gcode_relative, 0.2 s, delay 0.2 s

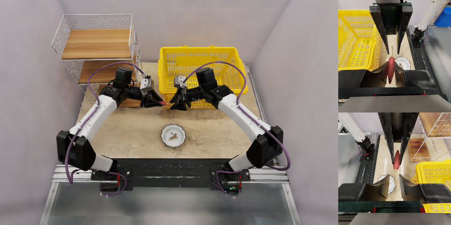R 265 -2 261, -3 93 -36, 100 3 -2, 33. L 272 53 268, -3 -97 -24, -100 3 2, 18. Camera -162 17 957, 48 -1 -88, 0 -100 1

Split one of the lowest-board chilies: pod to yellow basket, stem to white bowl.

T1 G91 G1 X0.0 Y0.3 Z0.3 A0.0 B0.0 C0.0 S4.4
T2 G91 G1 X0.0 Y0.0 Z0.0 A0.0 B0.0 C0.0 S16.9
